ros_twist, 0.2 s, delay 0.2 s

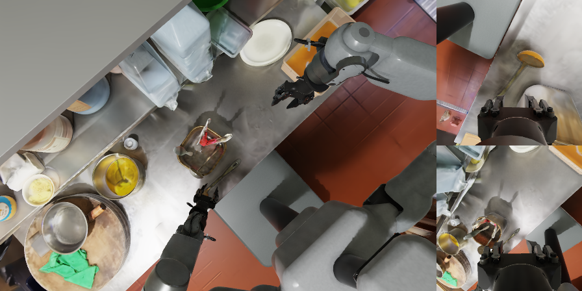R 419 -206 451, 4 35 -93, -72 -64 -27, 54. L 364 146 89, 21 -54 -81, 86 49 -11, 46. Camera 410 66 1319, 5 -5 -100, -67 -74 0

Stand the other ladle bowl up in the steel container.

right_twist: {linear: {x: 0.000, y: 0.000, z: 0.000}, angular: {x: 0.00, y: 0.00, z: 0.00}}
right_gripper: {position: 0.055}
left_twist: {linear: {x: -0.004, y: 0.024, z: -0.039}, angular: {x: 0.03, y: -0.07, z: -0.41}}
left_gripper: {position: 0.047}
